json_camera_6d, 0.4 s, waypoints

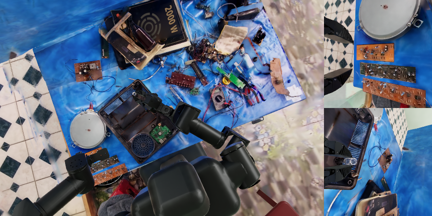R -132 -66 1337, -76 -38 54, 49 -87 7, 17. L -395 274 1274, -25 19 95, 37 92 -8, 59. Camera 1401, 0 -8 -100
{"right": {"position": [-0.132, -0.066, 1.337], "rotation": [-0.439, -0.315, -0.842, 0.486, -0.871, 0.072], "gripper": 0.017}, "left": {"position": [-0.395, 0.274, 1.274], "rotation": [0.893, -0.334, 0.301, 0.374, 0.924, -0.083], "gripper": 0.059}}

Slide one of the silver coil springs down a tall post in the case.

{"right": {"position": [-0.133, -0.066, 1.341], "rotation": [-0.438, -0.313, -0.843, 0.486, -0.871, 0.072], "gripper": 0.011}, "left": {"position": [-0.396, 0.274, 1.275], "rotation": [0.893, -0.333, 0.303, 0.373, 0.924, -0.083], "gripper": 0.058}}
